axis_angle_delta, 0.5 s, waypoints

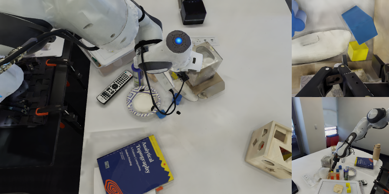R 667 79 62, 16 30 -94, -46 87 20, 46. Camera 493 -391 783, 3 44 -90, 100 -8 -1

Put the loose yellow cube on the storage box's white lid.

position: 0.1 0.5 -1.9; rotation: -0.58 0.80 0.10 0.4; gripper: 4.6
